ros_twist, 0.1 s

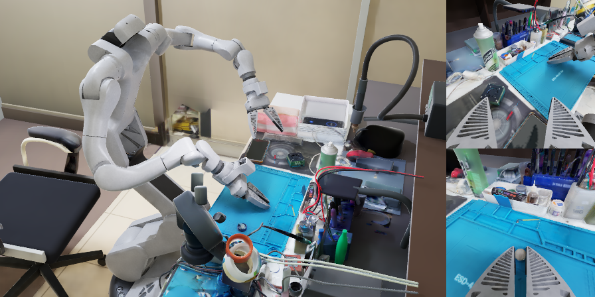R 553 -74 20, 68 25 -69, 34 -94 0, 21. L 472 234 131, 52 -53 -67, -71 -70 1, 119. Camera 887 -1467 1244, -28 78 -56, 94 34 0

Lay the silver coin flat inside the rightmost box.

right_twist: {linear: {x: -0.006, y: 0.005, z: -0.005}, angular: {x: 0.00, y: 0.00, z: 0.00}}
right_gripper: {position: 0.019}
left_twist: {linear: {x: 0.000, y: 0.000, z: 0.000}, angular: {x: 0.00, y: 0.00, z: 0.00}}
left_gripper: {position: 0.120}
